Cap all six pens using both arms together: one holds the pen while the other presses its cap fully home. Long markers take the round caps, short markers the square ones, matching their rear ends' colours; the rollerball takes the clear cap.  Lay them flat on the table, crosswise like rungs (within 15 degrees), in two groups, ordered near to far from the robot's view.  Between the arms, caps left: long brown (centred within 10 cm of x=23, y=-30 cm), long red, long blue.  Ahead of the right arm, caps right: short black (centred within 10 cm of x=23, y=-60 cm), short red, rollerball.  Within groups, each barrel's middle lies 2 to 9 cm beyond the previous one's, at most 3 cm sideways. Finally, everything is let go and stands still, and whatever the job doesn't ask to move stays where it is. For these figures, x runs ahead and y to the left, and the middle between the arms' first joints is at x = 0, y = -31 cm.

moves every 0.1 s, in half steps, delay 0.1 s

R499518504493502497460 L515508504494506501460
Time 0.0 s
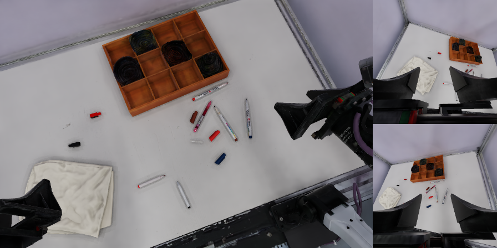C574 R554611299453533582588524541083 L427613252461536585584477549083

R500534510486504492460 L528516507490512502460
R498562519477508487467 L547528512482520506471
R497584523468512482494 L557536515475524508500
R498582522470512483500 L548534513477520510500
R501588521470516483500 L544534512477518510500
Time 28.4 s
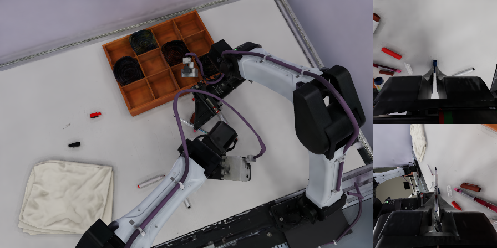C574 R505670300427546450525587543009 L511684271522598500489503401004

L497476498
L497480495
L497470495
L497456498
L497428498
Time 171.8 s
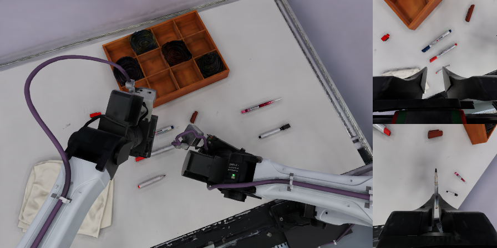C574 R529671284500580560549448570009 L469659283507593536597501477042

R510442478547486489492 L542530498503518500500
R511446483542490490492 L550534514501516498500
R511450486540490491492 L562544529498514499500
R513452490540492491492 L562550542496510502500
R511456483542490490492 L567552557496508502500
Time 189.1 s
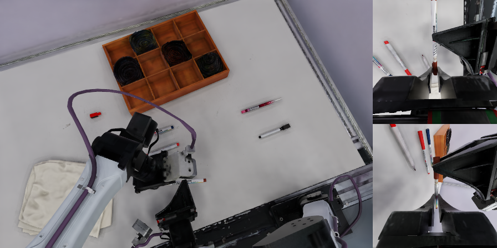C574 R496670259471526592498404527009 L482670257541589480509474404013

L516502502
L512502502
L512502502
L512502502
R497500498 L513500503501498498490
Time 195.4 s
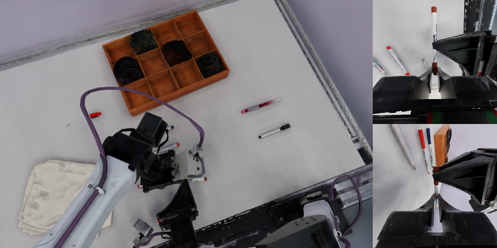C574 R497670260470526592497404527017 L486670258541589481511474404013

hold
R512498482
R524492463 L496500502
R532486451 L482500513503492502490
R537488445502498494500 L468498523505486504490
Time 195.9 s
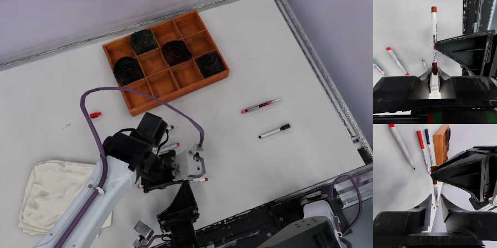C574 R498668257469526591502404528025 L486670258542589480511474404013

R544492471499502489500 L446508539506474502490
R547494496494506485500 L427520549507466503490
R541498510493506484500 L430524546506466505490
R537488530484508488500 L439540541506470505490
R538476548478508493500 L450552537505472507490
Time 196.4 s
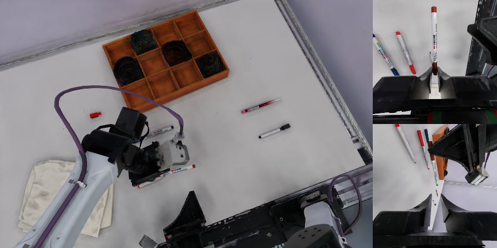C574 R502665251468529590503405532025 L477672264545589489524477406013

R537470568469510493500 L461562523503480505490
R532472579463510496500 L473562514502484507490
R526480580458506495500 L482558506499490507490
R524492576458502492500 L489554504499492507490
R516504554466496488500 L489546504497492507490
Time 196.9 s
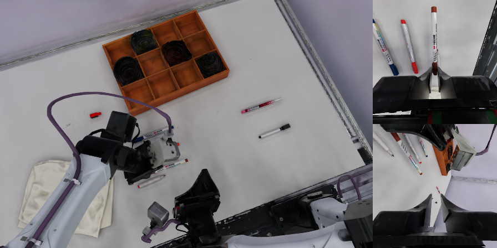C574 R509655266475545586513414549025 L474679266546589495531479407013

R513510551463496488500 L489542501497494507490
R515514555459496490500 L487540500495494509490
R514516547465494490500 L487538497495494509490
R519514556461496494500 L485536496494494508490
R516516557458494495500 L485536496493494509490
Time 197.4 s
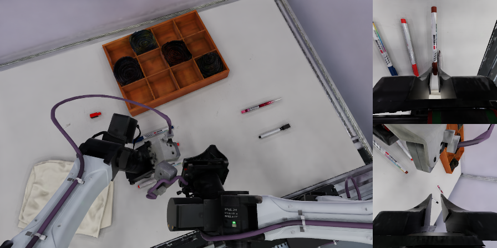C574 R514651280478561576520427565025 L474682266546589497531480407013

R509522543464492494500 L485534496493494509490
R510520552461494497500 L485532496493494509490
R502514552458492502500 L484528495493494509490
R495508542462490506500 L484526495493494509490
R500506554461494507500 L484526495493494509490
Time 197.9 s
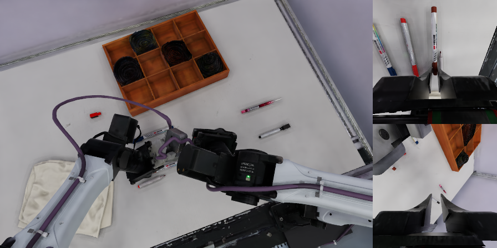C574 R520653292482576562524442578025 L474683266546589497531480407013

R501516550458492505500 L487524494494494508490
R499518540462490503500 L490516497495496506490
R499526543463492501500 L493506499
R496540530463488498500
R497544526463486498500
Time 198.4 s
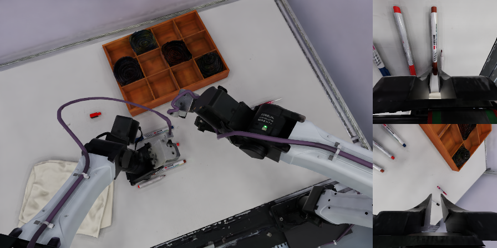C574 R523652304478584550533459585025 L473686265543590495534478409013

R497538526467488499500
R495530519473488499500
R490528512476488498500
R490530510478488498500 L499498504
R494532511478490498500 L499498504
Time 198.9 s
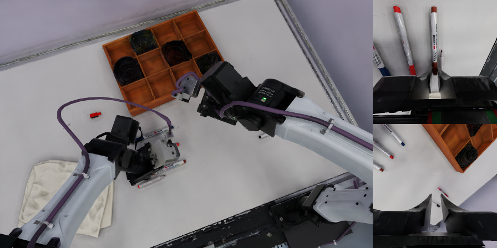C574 R525654309477589538534470589025 L473686265543590495534478409013

R496532512481490498500 L499498504
R494530513481492498500 L499498504
R493528512483490499500 L499498504
R491526508486490499500 L502498504
R490526502486490499500 L502498504
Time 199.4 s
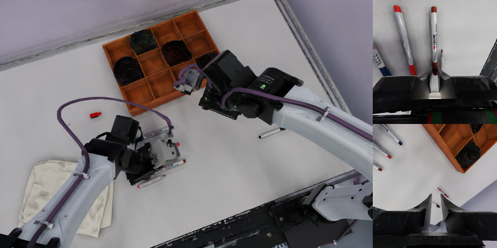C574 R526656312477591534535475590025 L473686265543590495534479409013

R490524500488490498500 L503498502
R488524498488490498500 L504498501
R489522501490490497500 L503498500
R490522502490490497500
R492520501491492498500
